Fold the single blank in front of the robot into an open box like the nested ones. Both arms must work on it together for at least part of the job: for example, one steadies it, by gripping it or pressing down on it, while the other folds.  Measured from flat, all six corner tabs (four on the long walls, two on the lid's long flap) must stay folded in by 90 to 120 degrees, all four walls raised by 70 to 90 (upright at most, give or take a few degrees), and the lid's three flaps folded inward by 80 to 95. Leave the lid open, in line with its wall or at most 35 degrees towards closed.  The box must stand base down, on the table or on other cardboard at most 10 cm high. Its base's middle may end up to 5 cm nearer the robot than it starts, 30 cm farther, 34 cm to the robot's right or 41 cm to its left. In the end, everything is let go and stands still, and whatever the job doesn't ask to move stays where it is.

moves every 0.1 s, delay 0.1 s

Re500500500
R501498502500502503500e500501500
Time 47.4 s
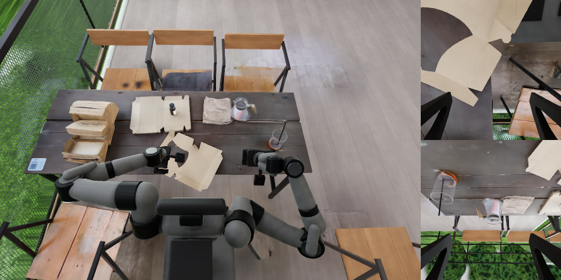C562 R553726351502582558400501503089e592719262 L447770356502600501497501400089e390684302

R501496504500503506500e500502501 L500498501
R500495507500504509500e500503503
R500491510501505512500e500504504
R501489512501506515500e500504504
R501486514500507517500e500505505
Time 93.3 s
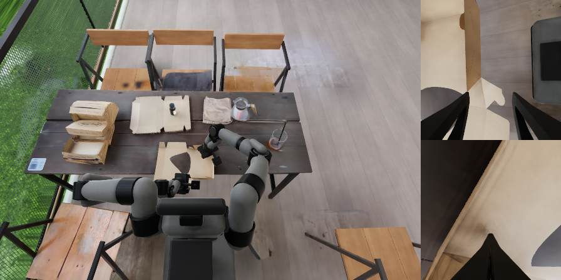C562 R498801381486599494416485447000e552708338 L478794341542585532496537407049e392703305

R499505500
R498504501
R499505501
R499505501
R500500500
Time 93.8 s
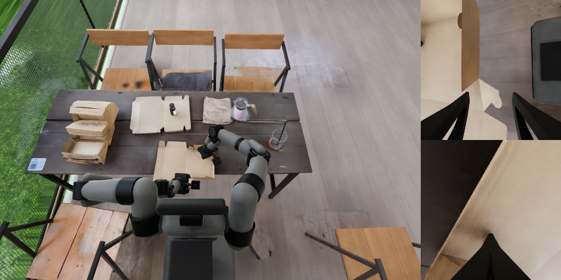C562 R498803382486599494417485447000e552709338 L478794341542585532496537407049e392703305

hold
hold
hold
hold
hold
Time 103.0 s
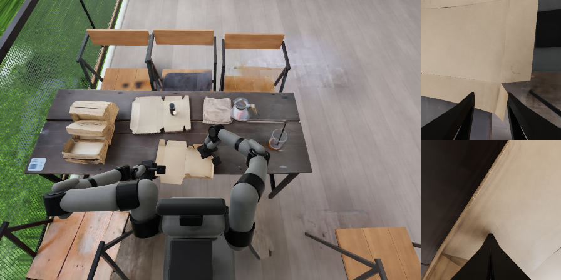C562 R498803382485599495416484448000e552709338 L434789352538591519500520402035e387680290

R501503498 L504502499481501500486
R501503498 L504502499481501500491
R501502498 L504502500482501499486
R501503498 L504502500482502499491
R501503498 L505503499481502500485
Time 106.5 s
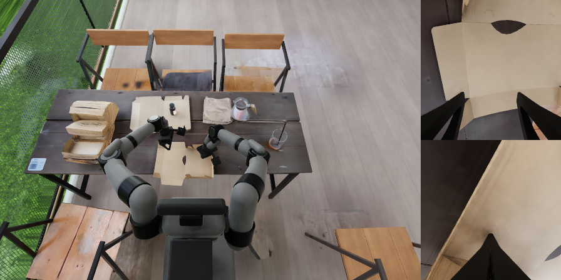C562 R497803382485599495416484447000e551709338 L448786393513594469498469405059e412699331

R502503498 L511503518501502502500
R502502498 L506510507501502502500
R501502498 L500516503501501503500
R501502498 L497517502501501503500
R501502498 L498516501e510503504
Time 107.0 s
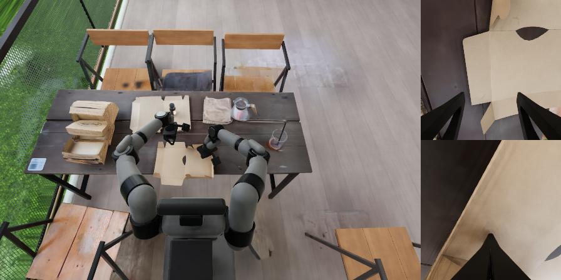C562 R497803382485599495416484447000e551709338 L451789400508595470497470405059e422703337

R501502498 L501512502501501502500e511500504
R501502498 L500510500
R501502498 L501506503
R501502498 L499506502
R501502498 L498507502501501502500
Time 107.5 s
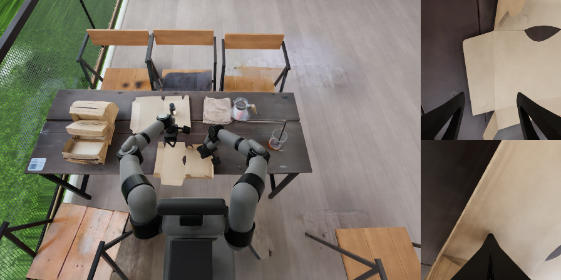C562 R497803382485599495416484447000e551709338 L452795400507595470498470405059e425704338

R501502498 L499506502
R502502498 L499507501
R502502498 L498505501
R501502498 L498503502
R500502498 L498501502e504497502
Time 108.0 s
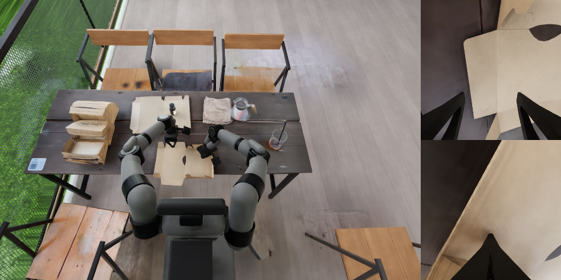C562 R497803382485599495416484447000e551709338 L452796400506595470498470405059e426705338

R501502498 L499501502e504497501
R502502498 L499502500
R501502498 L500500502
R501502498
R501502498
R501502498
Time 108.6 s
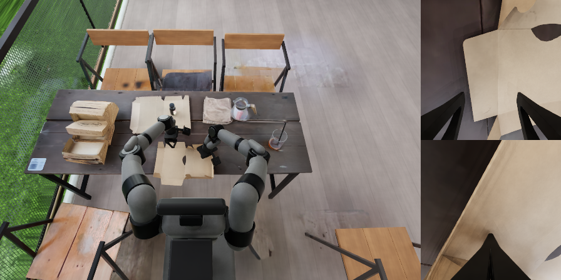C562 R497803382485599495416484447000e551709338 L452798400506595470498470405059e427705338

R501502498
R502502498
R502503498
R501503498 L499504499
R501504498 L499508498
R502504498 L500509496
R502504498 L500507495
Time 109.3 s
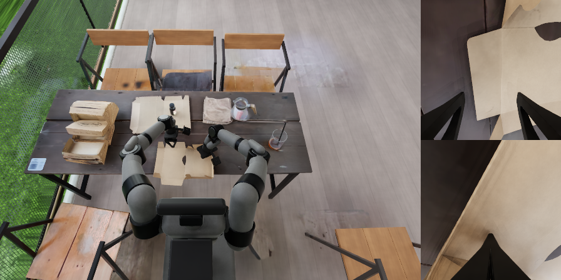C562 R497803382485599495416484447000e551709338 L451798401505596471498472404059e427705338

R503504498 L500505491
R503504498 L501503489
R502504498 L499498490
R502504498 L497495492
R503504498 L498491489
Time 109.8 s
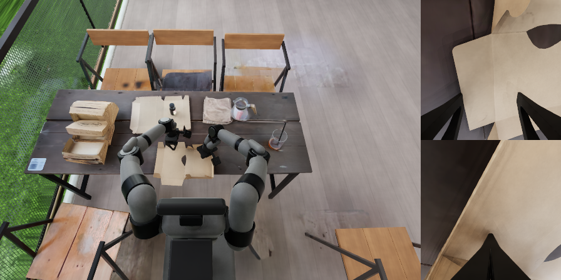C562 R497803382485599495416484447000e551709338 L452800397505596471496471404059e424705337

R503504498 L500486487
R503504498 L499487484
R502504498 L498489483
R502504498 L498497492504499501472
R503504498 L498504503510498500472
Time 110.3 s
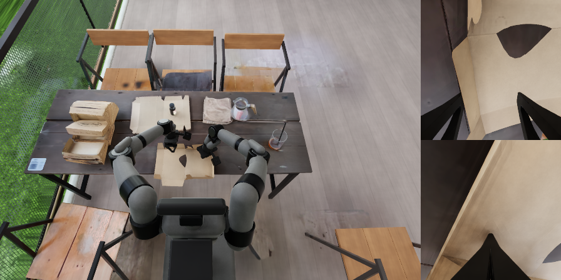C562 R497803382485599495416484447000e551709338 L452794392505596472496472404054e418700334

R503504498 L499507507512498500468
R503504498 L498507506511498500486
R502504498 L499509504510498500477
R503504498 L499510504510498500485
R503504498 L498507501506499500500
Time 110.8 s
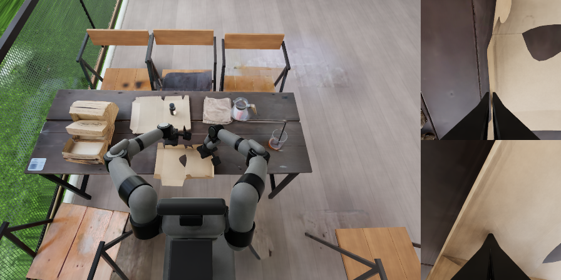C562 R497803383485599495416484447000e551709338 L453796397505600494498495400003e415700332

R502504497 L498506496
R502504497 L499506494
R502504497 L498506495
R502504497 L498506494498499500533
R502504497 L499505494498499500533
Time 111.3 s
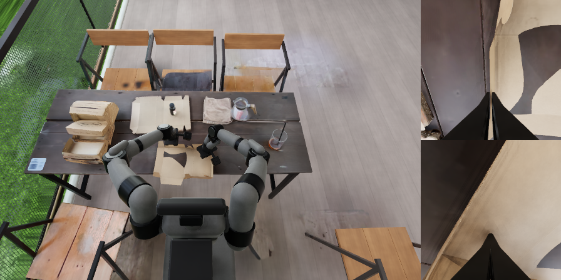C562 R497803383485599495416484447000e551710338 L453796398505600499498499400006e414701331

R502504497 L499505495499499500525
R502504497 L499501499500499500506
R502504497
R502504497
R503504497
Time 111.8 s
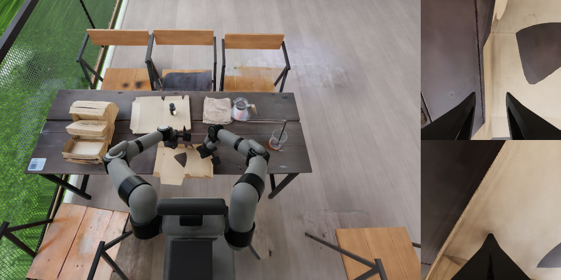C562 R497803383485599495416484447000e551710338 L452797397505600498499498400034e413701331

R502504497 L500496500
R502504497 L500493500
R502504497 L500480500
R502504497 L500468500
R502504497 L485474504500501495526
R502504497 L471490506500502492526
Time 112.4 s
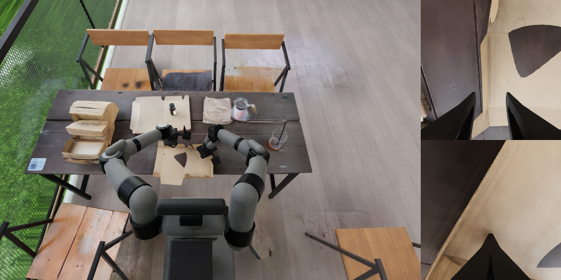C562 R497803383485599495416484447000e551710338 L453790397507600498498498400040e411698330

R502504497 L468502502498500494514
R502504497 L473504499497499495500
R502504497 L483500502499501493500
R503504497 L483499503500501494500
R503504497 L481500502499500496500
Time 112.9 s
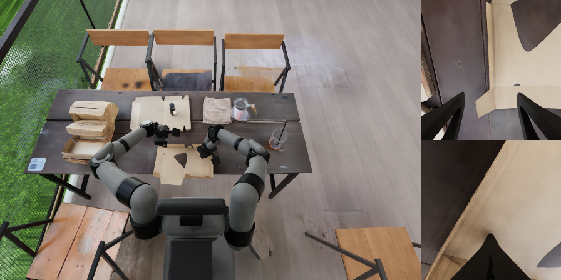C562 R497803383485599495416484447000e551710338 L441788399518598497495498400059e405696325

R502504497 L486501500499500497500
R501504497 L494502501499500495500
R502504497 L496504501499501495500
R503504497 L494506500499500496500
R503504497 L496505499499500496500
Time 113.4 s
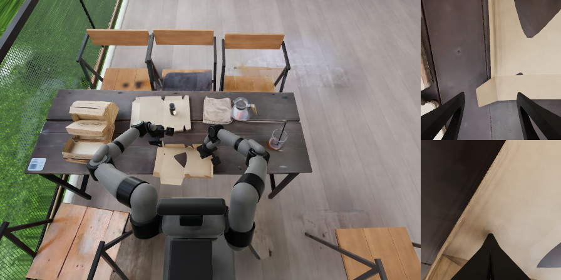C562 R497803383485599495416484447000e551710338 L436790399524597496494497400059e403697324

R502504497 L496504501500500496500
R501504497 L496504501500501496500
R502504497 L496504500499501497500
R502504497 L497503500499500498500
R502504497
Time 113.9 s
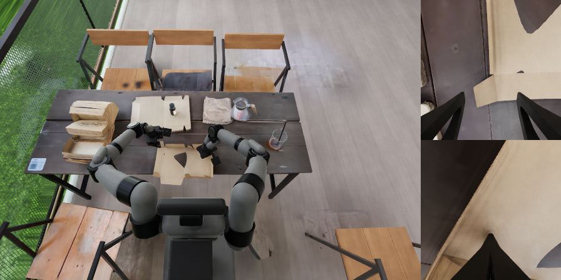C562 R497803383485599495416484447000e551710338 L433792399529595495494496400059e403700324

R502504497
R503504497 L501498501
R503504497 L501498502
R502504497
R502504497
R502504497
R502504497
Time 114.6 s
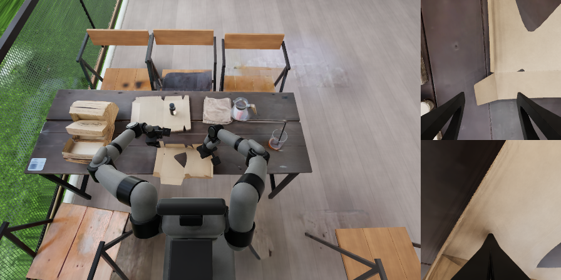C562 R497803383485599495416484447000e551710338 L433792399530595495494496400059e403700324

R502504497 L499508498
R502505497 L499517497500501500500
R502505497 L499518495
R503505497 L501513496
R503505497 L501506496
R503505497 L501504495
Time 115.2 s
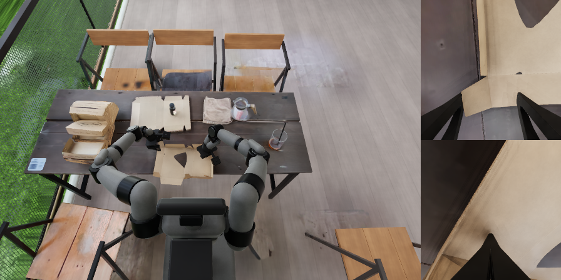C562 R497803383484599495417484447000e551710338 L433798397531595493494495400059e403703323

R502505497 L501500493
R503504497 L500497490
R503505497 L500495486
R502505497 L500493484
R502504497 L500498492506498500473
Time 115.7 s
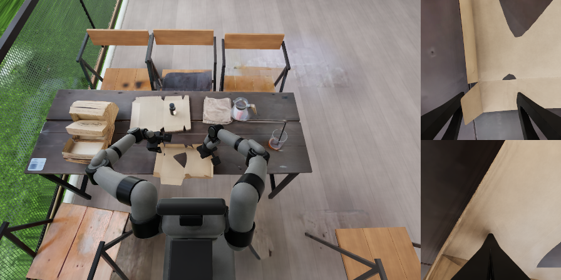C562 R497803383484599495417484447000e551710338 L435797392531595493492496400059e401701321

R503505497 L498502502512496500473
R503505497 L498505505514496500469
R503505497 L500506504514496500485
R503505497 L500508502513496500477
R502505497 L500508502513496500485
